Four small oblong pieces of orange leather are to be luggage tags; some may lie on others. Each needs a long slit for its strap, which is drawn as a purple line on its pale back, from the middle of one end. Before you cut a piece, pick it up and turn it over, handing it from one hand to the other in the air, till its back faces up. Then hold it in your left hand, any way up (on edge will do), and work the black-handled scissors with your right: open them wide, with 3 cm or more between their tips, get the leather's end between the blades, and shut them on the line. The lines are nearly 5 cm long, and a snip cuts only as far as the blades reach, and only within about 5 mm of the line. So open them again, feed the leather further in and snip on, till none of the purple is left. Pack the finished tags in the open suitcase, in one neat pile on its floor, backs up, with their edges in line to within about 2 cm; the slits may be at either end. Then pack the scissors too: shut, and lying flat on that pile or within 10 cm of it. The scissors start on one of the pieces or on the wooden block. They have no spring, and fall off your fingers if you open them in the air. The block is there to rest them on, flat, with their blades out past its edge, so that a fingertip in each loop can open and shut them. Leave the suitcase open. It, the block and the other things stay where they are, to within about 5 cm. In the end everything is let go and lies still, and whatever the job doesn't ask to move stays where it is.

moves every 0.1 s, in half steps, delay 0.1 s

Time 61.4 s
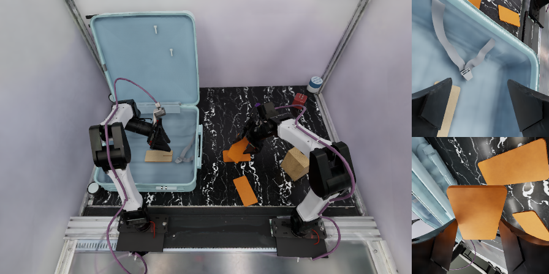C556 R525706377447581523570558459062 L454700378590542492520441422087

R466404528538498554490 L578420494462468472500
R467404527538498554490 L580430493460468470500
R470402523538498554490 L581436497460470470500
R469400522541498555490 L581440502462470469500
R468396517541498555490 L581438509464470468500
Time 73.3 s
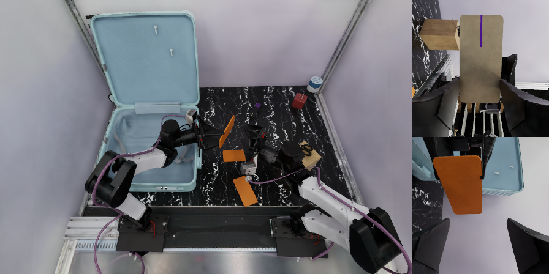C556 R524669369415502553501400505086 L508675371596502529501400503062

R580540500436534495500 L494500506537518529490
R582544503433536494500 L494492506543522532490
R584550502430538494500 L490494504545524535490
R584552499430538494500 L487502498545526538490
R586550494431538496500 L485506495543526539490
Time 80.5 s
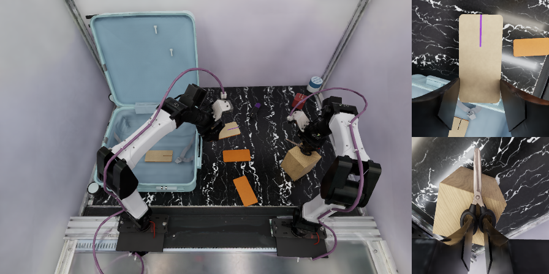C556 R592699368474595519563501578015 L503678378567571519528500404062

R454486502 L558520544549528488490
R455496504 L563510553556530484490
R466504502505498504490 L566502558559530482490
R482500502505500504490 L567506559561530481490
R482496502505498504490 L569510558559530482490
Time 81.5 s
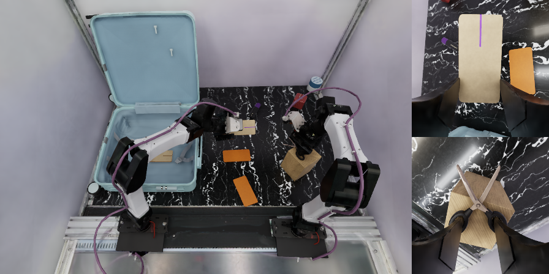C556 R587699368475595518564502577048 L522691392583548527500549413062

R488496507504496502500 L568500549561532481490
R488496507504496502500 L567500548563530480490
R490496506504496502500 L563500545561530481490
R494496506 L562502539561530481490
R496496505 L559500534561530481490
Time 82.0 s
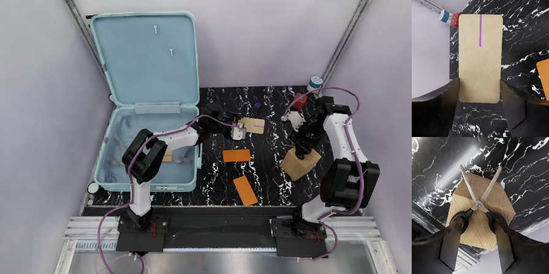C556 R587699368475595518563502578049 L533697399592533523491572432062

R496496505 L560494524563530480490
R498496504 L561484514565530479490
R498496504 L563478499568530477490
R498496504 L566478480567530475490
L572476465556524480490
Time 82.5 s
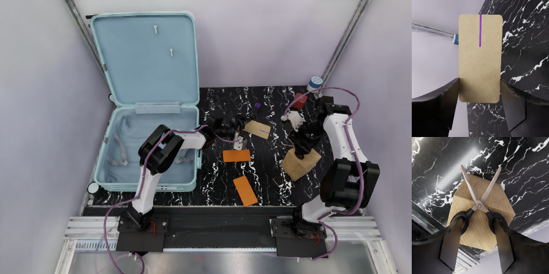C556 R586699368474595518563502578049 L542704401597521513487589457062

L569472460542516484490
L562466464529508487490
L543462483521502489490
L534470498515496491490
L526480507510492494490
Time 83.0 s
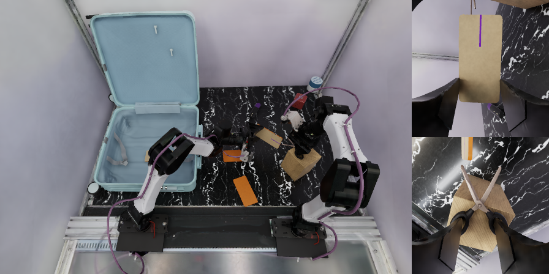C556 R586699369474595519563502578049 L553703391599513503488596475062

L526488507507492496490
L525490503506492499490
L525488503506492499490
L522488505505492497490
L522490505505494497490
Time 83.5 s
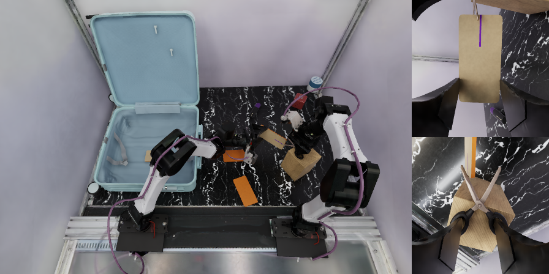C556 R586699369473595519563502578049 L556703389599512504490597477062

L523492502503494498490
L521492503503494498490
L517490504503494498490
L513490506503496498490
L511492507
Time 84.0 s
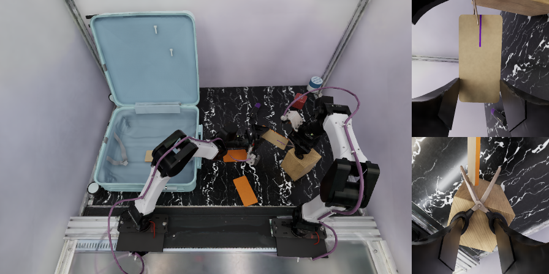C556 R586699369473595519563502578049 L558703388599512506490597477062

L511492507
L511490507
L509492506
L504496507
L500500507
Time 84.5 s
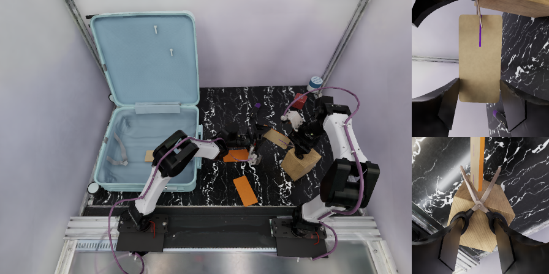C556 R586699369473595519563502578049 L560701388599511506491597478062

L499502506
L498504504
L498502504
hold
hold
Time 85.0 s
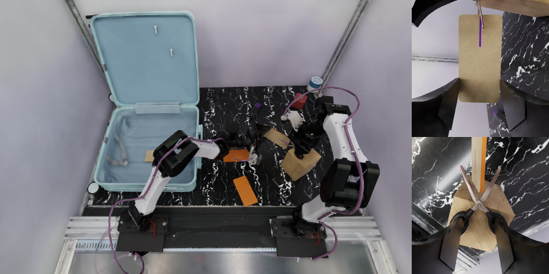C556 R586699369473595519563502578049 L560701389599510506491597479062

hold
hold
R502500499500500500460
R502500499500500500460
R501502497500500500461
R507502496499502498471 L498506501
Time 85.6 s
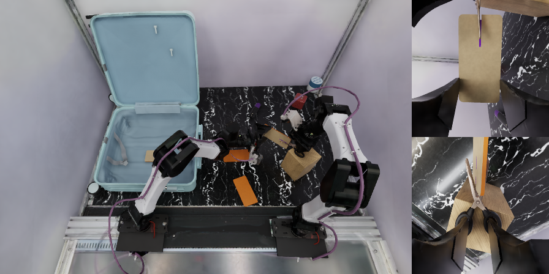C556 R584698369472594520562502579029 L561701388599510506491597480062

R513504494497504495471 L490508511
R520504495497504492471 L483512522497492502490
R530506488494506487520 L484516527498490504490
R533508484494508487522 L485518526496488505490
R533508484494508487521 L485518526496488505490
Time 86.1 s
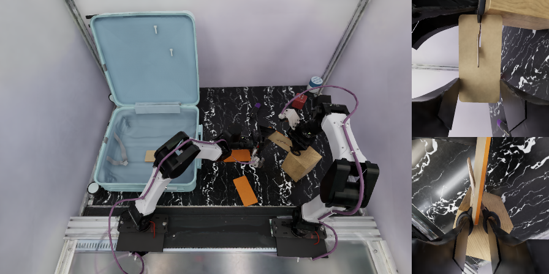C556 R582698371468592521560502580037 L563699385600509502492598481062

R519506488494504494500 L490512518497492502490
R504508491493500497500 L496508505
R495510492494498501500 L498508501
R492508495495498503460 L497506499
R491508496495498503460 L497504499
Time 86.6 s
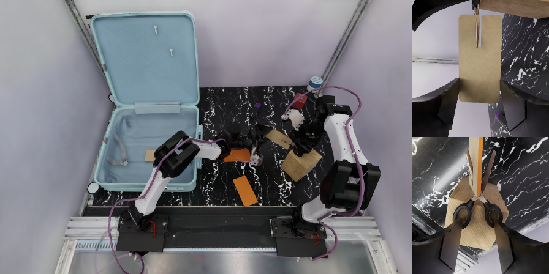C556 R586698369475594521563499578043 L561701388599510506491598480062

R492508498498498504462 L499506498
R492508498498498504485 L499504498
R494508499498500504485 L499504498
R494508499498500504485
R494508499
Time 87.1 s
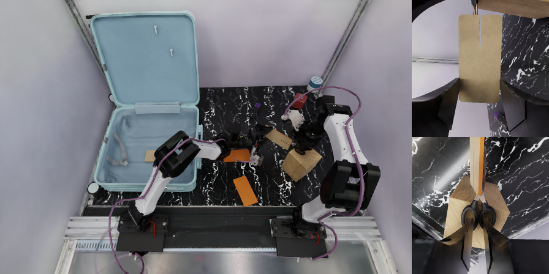C556 R586698369475595521563499578015 L561701388599511506491597479062

R494508499
R494506499
R494506499
R494506499
R494506499
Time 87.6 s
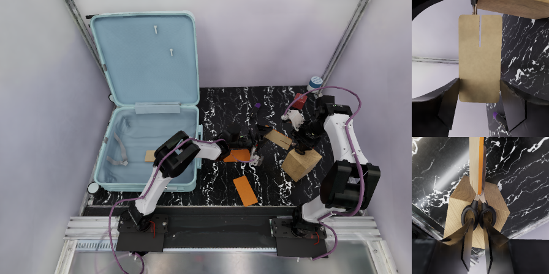C556 R586698369475595521563499578015 L561702388599511506491597479062

R494506499
R496506498
R504502491 L478498518
R510498482 L456498535
R516498473497498502490 L435498547
R524496466 L422494556499498503490
R530496460498496497490 L419476536495496503490
R537496453497498495490 L421450514492496503490
